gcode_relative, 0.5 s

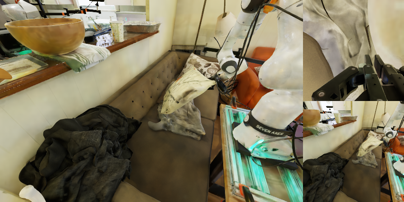R 232 -500 246, 64 -5 -77, 77 -4 64, 12. Camera 310 481 802, 28 -73 -63, -93 -37 2

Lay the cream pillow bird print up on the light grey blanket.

G91 G1 X-20.4 Y-3.7 Z-35.9 A4.0 B-2.6 C-5.1 S0.0
